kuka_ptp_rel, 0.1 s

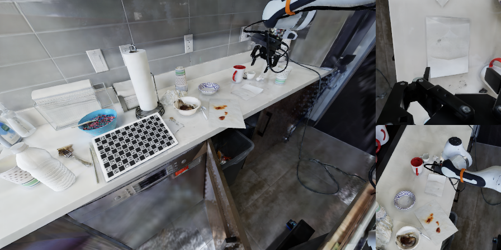R joints -10 38 -20 -73 21 120 53, 728 -291 167, 21 1 -98, 98 6 21, 87. Camera 243 468 451, 67 -37 -65, -52 -85 -5

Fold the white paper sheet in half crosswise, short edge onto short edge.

GRIP(88.0)
